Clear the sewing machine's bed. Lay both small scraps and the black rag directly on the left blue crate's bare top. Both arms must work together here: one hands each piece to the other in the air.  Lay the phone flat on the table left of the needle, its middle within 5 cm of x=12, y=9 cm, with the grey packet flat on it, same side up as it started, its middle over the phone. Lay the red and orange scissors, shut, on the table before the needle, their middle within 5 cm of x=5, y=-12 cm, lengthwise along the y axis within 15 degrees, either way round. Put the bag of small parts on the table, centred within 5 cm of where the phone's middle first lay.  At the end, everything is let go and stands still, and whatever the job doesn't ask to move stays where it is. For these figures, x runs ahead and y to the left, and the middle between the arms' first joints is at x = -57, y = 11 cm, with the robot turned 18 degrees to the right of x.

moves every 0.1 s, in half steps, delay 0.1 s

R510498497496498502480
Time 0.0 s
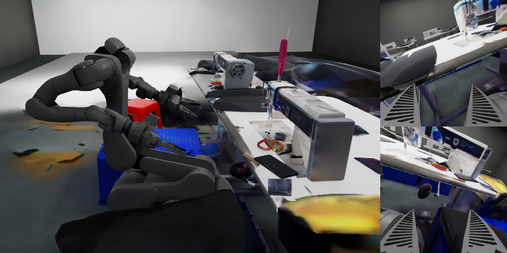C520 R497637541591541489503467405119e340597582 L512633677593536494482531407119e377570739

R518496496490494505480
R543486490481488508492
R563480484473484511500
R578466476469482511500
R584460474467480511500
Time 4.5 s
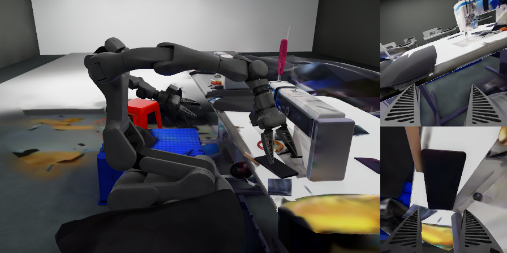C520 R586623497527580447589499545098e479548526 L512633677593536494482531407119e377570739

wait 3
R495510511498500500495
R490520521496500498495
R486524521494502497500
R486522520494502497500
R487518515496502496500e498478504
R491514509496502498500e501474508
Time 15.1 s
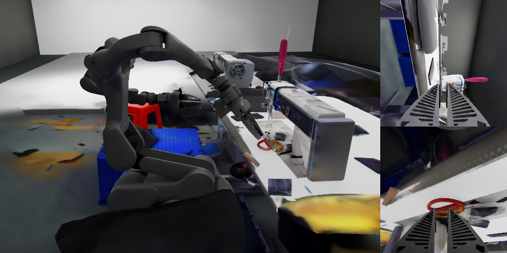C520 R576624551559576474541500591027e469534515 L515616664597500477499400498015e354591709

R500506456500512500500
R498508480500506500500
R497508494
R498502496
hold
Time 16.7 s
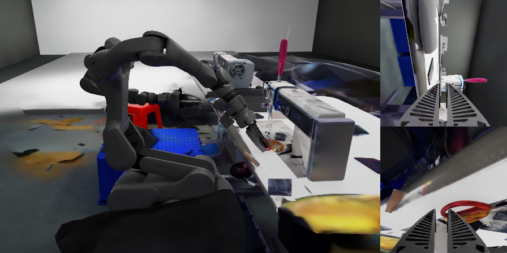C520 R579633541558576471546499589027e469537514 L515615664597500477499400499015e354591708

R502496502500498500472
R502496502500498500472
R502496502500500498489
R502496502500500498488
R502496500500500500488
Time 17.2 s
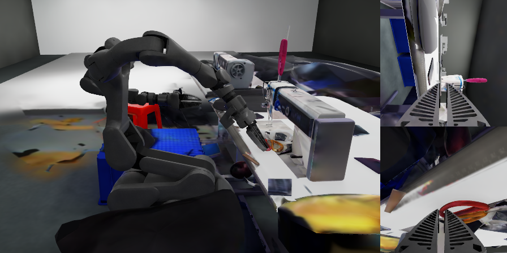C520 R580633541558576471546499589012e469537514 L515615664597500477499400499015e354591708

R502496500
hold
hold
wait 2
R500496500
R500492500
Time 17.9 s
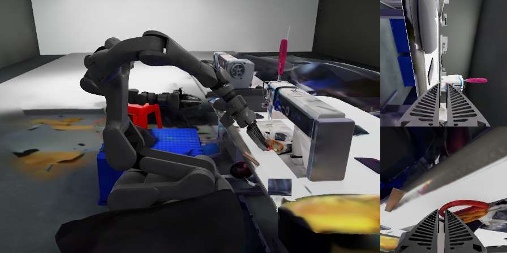C520 R580632541558576471546499589012e469537514 L515615664597500477499400499015e354591708

R500484500
R500476500
R494468517500498500490
R487466533500494500490
R473470567500488500490
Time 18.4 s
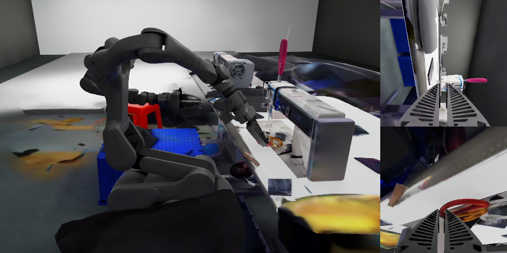C520 R579627543558576471545499589012e468535514 L515615664597500477499400499015e354591708

R463476590500484500490
R458482607500482498490
R457486611500482498490
R460496603500484500490
R465504590500484500490
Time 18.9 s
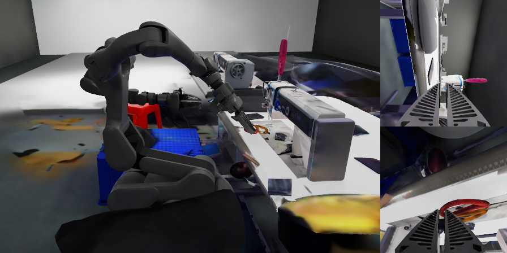C520 R569623567562576480532499595012e469530517 L515615664597500477499400499015e354591708

R476520559500490500490
R485534534500494500490
R493538515e512502517
R495538507e510500515
R498522504
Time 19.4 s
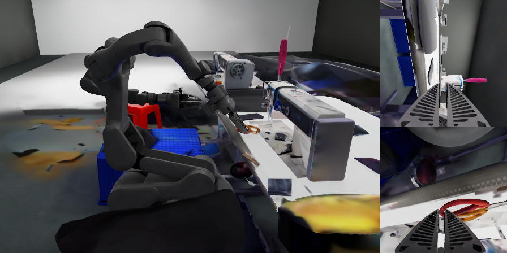C520 R565628577563576484525499597012e472530522 L515615664597500477499400499015e354591708

R500516504
R500514502
R500510502
R500506500500500500516
R502506500500500500516e503494506
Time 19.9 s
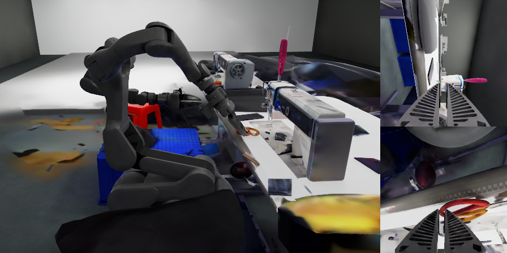C520 R565631578563576484525499597012e473530523 L515615664597500477499400499015e354591708

R502506500500500500515e501494506
hold
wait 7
R498498500
R498494500
R500488500
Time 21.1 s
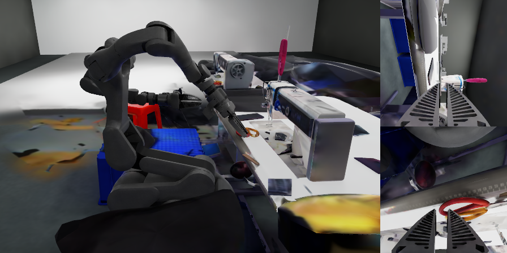C520 R565631578563576484526499597026e473529523 L515615664597500477499400499015e354591708

R498482500
R499478486
R501476470500498500500
R504480435500494500540
R509482409500492500540
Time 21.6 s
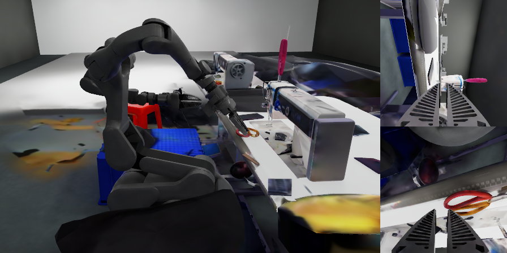C520 R565627573563576485525499597035e469527519 L515615664597500477499400499015e354591708

R511484390500494500540
R512486382500492500540
R513488374500492498540
R515486368500492498529
R513486370502494500514e430536445
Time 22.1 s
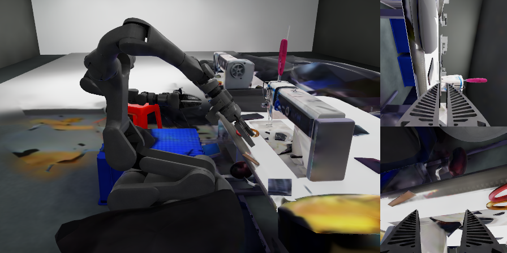C520 R568626544564576489517500599109e453528504 L515615664597500477499400499015e354591708

R513486374502494500505e439542454
R509496368502494500500
R508496362500494500500
R509492366498494500500
R509492370498494500500
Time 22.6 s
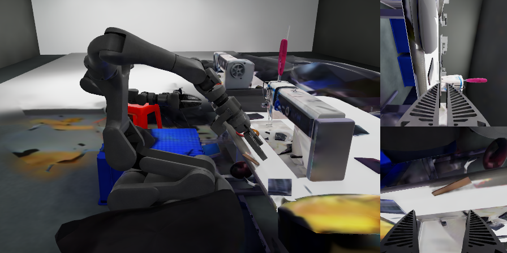C520 R571624512565576495510499600118e440535495 L515615664597500477499400499015e354591708

R509496368500492500500e491530491
R508498362500492502500e504532496
R499516369500496504500
R498522384498496504500
R499524414
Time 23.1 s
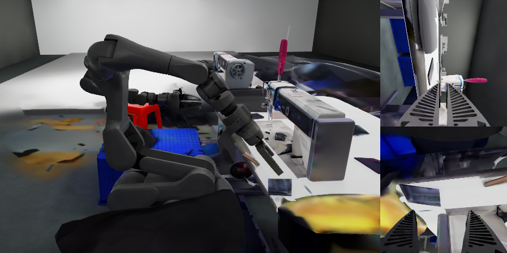C520 R575621481566575500502498600118e440540493 L515615664597500477499400499015e354591708

R499530434
R499528466498498502500
R497526486
R496518496
R496512496
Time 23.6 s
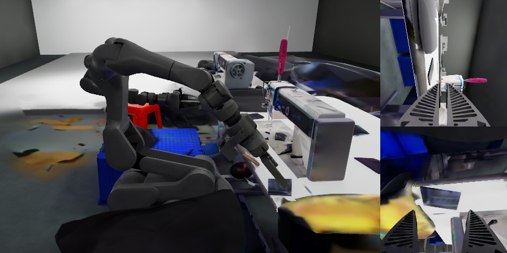C520 R575625470565576500501499600118e444542495 L515615664597500477499400499015e354591708

R496508496
R496508496
R496508498
R496508498
R496506498
R498504498
hold
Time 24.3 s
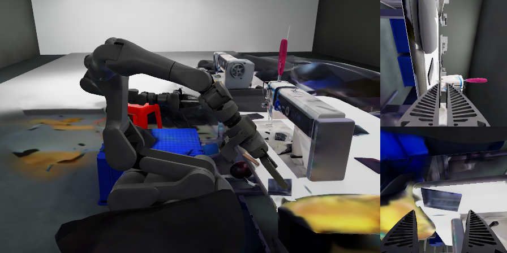C520 R575626470565576500501499600118e444543495 L515615664597500477499400499015e354591708

hold
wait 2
R502508500
R506518499
R508520499
R508518503
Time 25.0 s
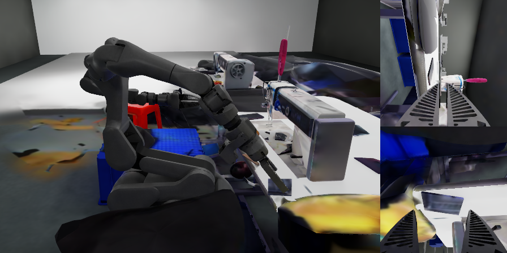C520 R575629469564576500501500600118e444544495 L515615664597500477499400499015e354591708

R507514505
R507512505
R506506503
R506504503
R507502505
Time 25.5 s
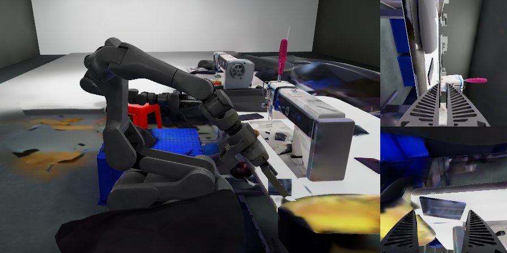C520 R575633469564577500501500600118e446545495 L515615664597500477499400499015e354591708

R505500506
R504498504502502498495
R504498504502502498495
R502496504502500498494
R502496504500500500494
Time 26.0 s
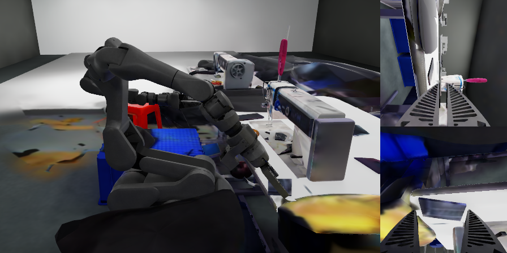C520 R576634469565576499501500600113e446546495 L515615664597500477499400499015e354591708

R502496504500500500494
R502496502500500500494
R502498502500500500494
R502498502500500500494
R500498500500500500494
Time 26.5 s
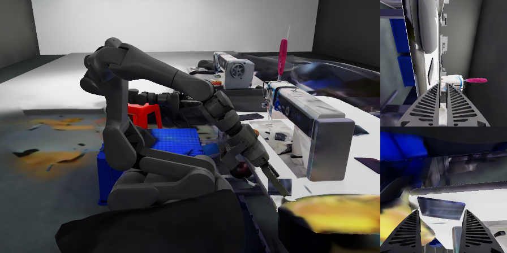C520 R576633469565576500501500600101e446546495 L515615664597500477499400499015e354591708

R500498500500500500494
R500498500500500500494
R500500498500500500494
R500500498500500500494
R500500500500500500495
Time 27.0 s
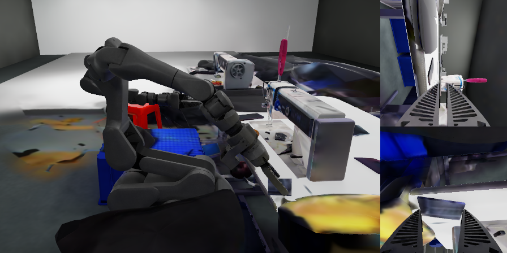C520 R576633469565576500501499600093e446546495 L515615664597500477499400499015e354591708

R500500502500500500494
R500500500500500500507
hold
hold
hold
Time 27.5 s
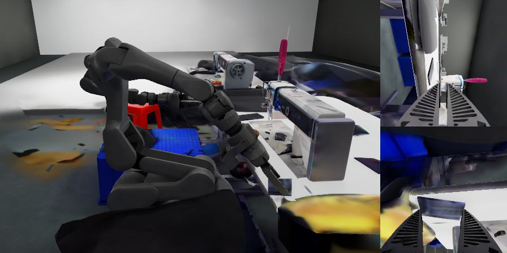C520 R576633469565576500501500600092e446545495 L515615664597500477499400499015e354591708

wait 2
R500496500
R500492500
R500478502
R500468504
R502466520
R501468534500498500500
R503474572502494500500
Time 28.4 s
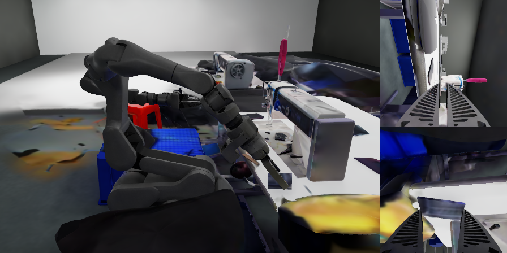C520 R576628472565576500501500600092e445543495 L515615664597500477499400499015e354591708

R504480600502494498500
R505486626502492498500
R504488636502490500500
R503492634500490500500e502504500
R503494628500492500500e508508501
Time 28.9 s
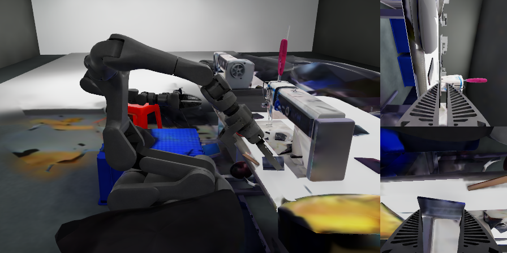C520 R578623499565576504494500600092e443539495 L515615664597500477499400499015e354591708

R493512629502492502500
R495512635500490502500
R502502642500490500500
R502502642500490500500
R502504640500490500500e545502524
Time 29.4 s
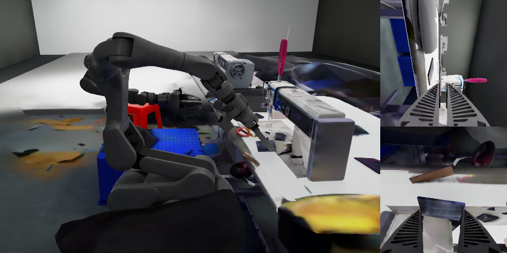C520 R578623533565576509487500599092e449538498 L515615664597500477499400499015e354591708

R502504640500490502500e551508529
R496516639500492504500
R496514639500492502500
R498508637500490500500
R499506631500490502500
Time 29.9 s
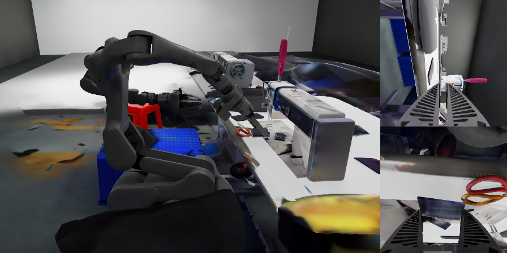C520 R579622567564576514480499598092e461537507 L515615664597500477499400499015e354591708

R499506633500490502500e558512557
R504504636500492500500e561520562
R498516637500492502500
R498514639500492502500
R499508635500492502500
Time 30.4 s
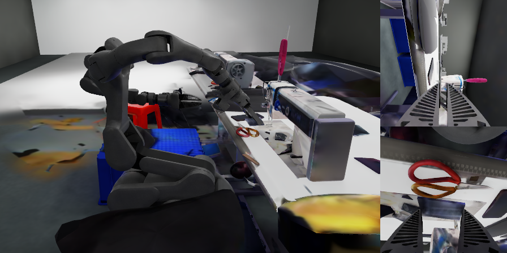C520 R579621601563576519472499596092e475538522 L515615664597500477499400499015e354591708

R501506631500492500500
R501504633500490500500e541530590
R500504639500490502500e538536601
R496520625498492502500
R493522615498492502500
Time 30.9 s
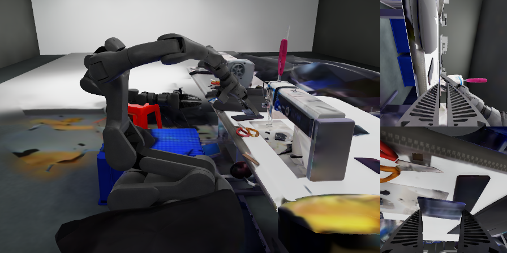C520 R581620634561575524465499594092e485542544 L515615664597500477499400499015e354591708

R492528583498494502500
R494534557
R495538529
R497538510
R500528502e502526498
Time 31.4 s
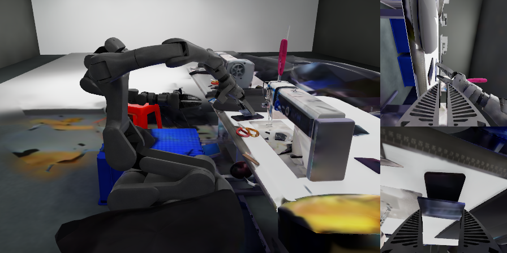C520 R580626650560576525462500593092e487547558 L515615664597500477499400499015e354591708

R500520502e502522496
R500516498
R502510496
R504506496500500500521
R504504496500500500521
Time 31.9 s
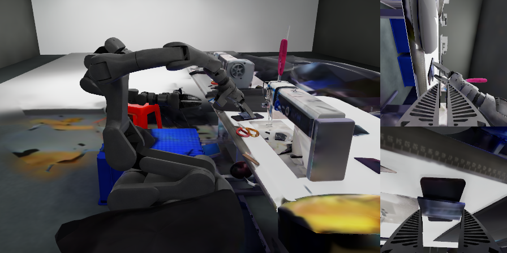C520 R580630650560576525462500592096e488550558 L515615664597500477499400499015e354591708

R502504496502500500513
R502504496
R500504498
hold
hold
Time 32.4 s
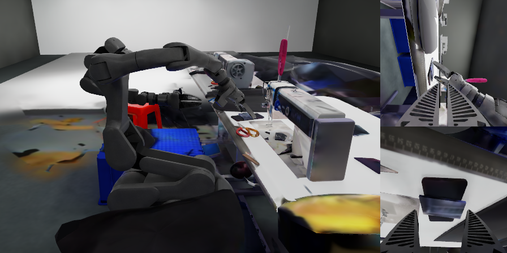C520 R580630650560576526462499592111e488550558 L515615664597500477499400499015e354591708

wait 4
R500498500
R500496500
R500490500
R500484500
R503478486498508500500
R505474471500514498500
R510474439499528494460
R513476408501540492460
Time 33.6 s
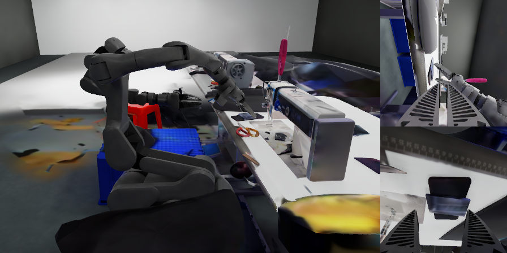C520 R581627645562576520469500595102e487550556 L515615664597500477499400499015e354591708

R515480386501550492460
R517484370501558492466
R515490370501556492476
R512496376501554492495
R511498384501550494500
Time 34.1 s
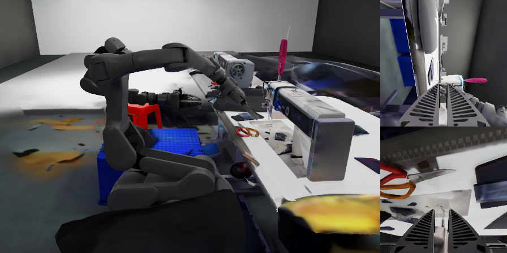C520 R586623614571570489514501599032e487551549 L515615664597500477499400499015e354591708

R511500392501548494500
R522510415500538496500e502496522
R528520441500530496500e503494534
R536508478501516494500
R534514501
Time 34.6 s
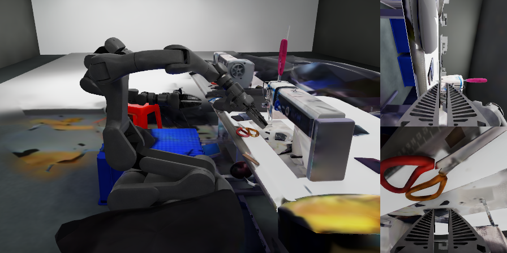C520 R591626592566566465547500588032e487552552 L515615664597500477499400499015e354591708

R519522506
R509520505e501486526
R503510506e500478518
R509482509
R505488506
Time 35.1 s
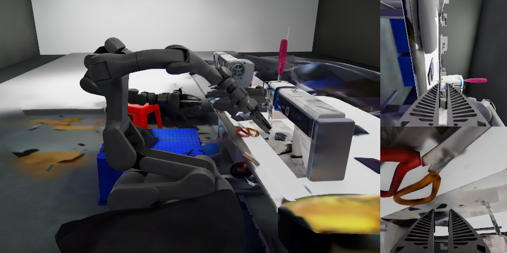C520 R595630592566566465548500588032e488553556 L515615664597500477499400499015e354591708

R500492504
R500492504
R500492502
R500496502
hold
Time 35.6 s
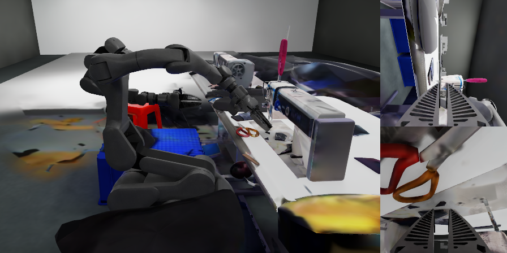C520 R595629592566566465548499588032e488552557 L515615664597500477499400499015e354591708

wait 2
R500506500
R500510498
R502512498
R502514496498500502500e500486516
R499516494e500482518
R506496501
R504500500
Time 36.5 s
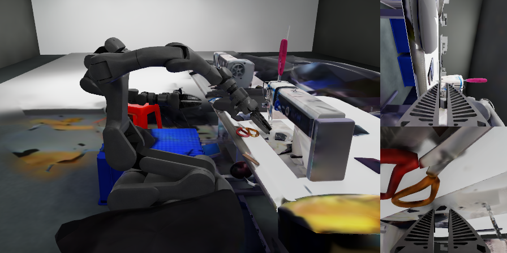C520 R595632592565567465548500588032e487550558 L515615664597500477499400499015e354591708

R502504498
R502506496e499484512
R502508496e497482514
hold
R500500500500500500500
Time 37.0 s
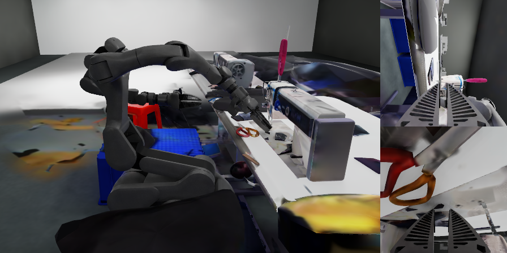C520 R596631593566567465548499588032e487549559 L515615664597500477499400499015e354591708

R500500500
hold
R500502496
R502502496
R502500496
hold
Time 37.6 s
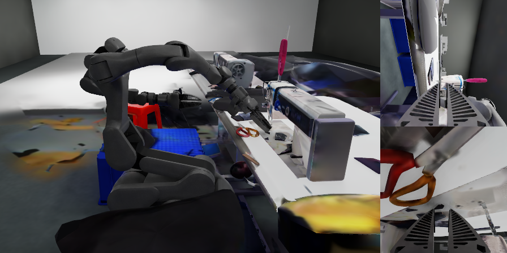C520 R595631593566567466547499588032e487549559 L515615664597500477499400499015e354591708

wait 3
R500502496500498500500
R499502494500494500500
R502500496500492500500
R505494493498494500500e497472492
R503494494498494500500e496472498
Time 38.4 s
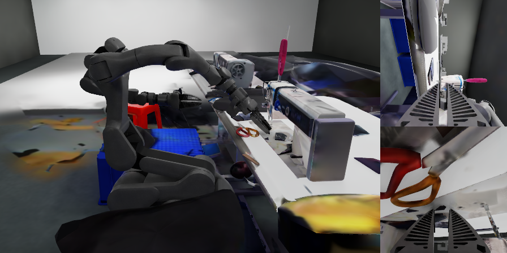C520 R595632592567567467545499589032e487548556 L515615664597500477499400499015e354591708

R502490504500494498500
R500496504
hold
R502496500
R502496500
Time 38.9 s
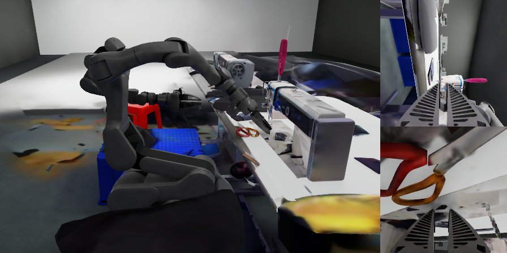C520 R595631592568567469542500591032e487545556 L515615664597500477499400499015e354591708

hold
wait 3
R498502500
R498504500
R498506500
R498506500
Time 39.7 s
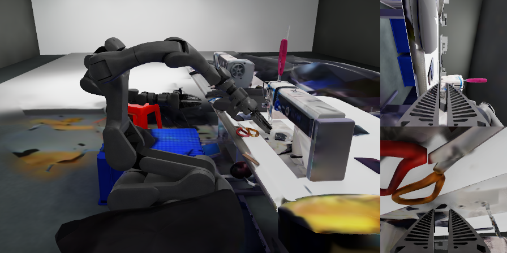C520 R596631592568566469542499591032e487544556 L515615664597500477499400499015e354591708

R498508500
R498508500e499490510
R498510500e499488512
R500500500
R500500500
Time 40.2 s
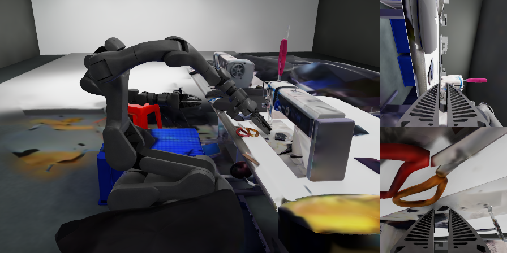C520 R595632591568566469542499591032e487543556 L515615664597500477499400499015e354591708

R498500498
R500496498
hold
hold
hold
